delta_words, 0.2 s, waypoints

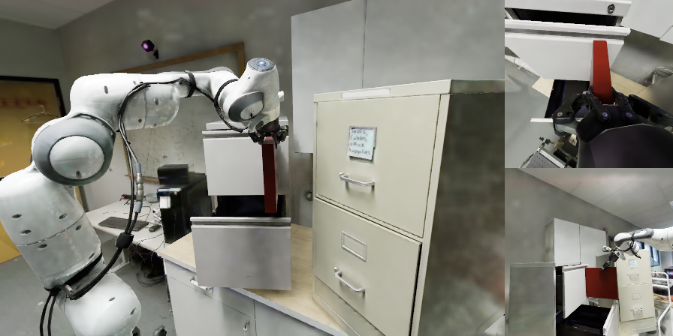R 57 137 911, 8 72 69, 99 -1 -11, 41. Camera 738, -1 24 97, 100 5 0

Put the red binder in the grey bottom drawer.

R right 5 up 3 away 63 tipleft 1 close 41
